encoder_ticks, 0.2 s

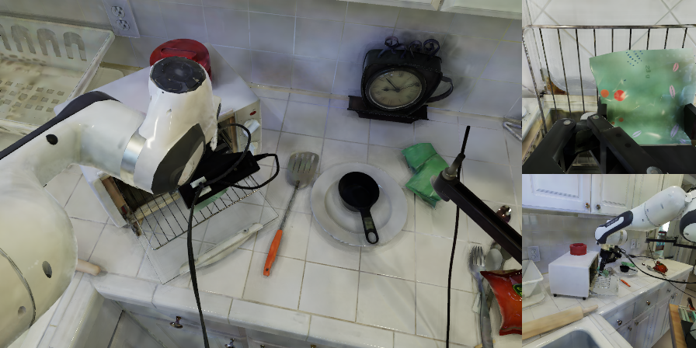R joints 54 38 -74 -113 51 125 -57, 621 -116 107, 17 3 -98, -24 97 -2, 66. Camera 158 -102 792, 53 -17 -83, -33 -94 -2
2660,2486,1208,760,2632,3467,1403,66

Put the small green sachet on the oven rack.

2663,2495,1206,783,2608,3428,1434,26
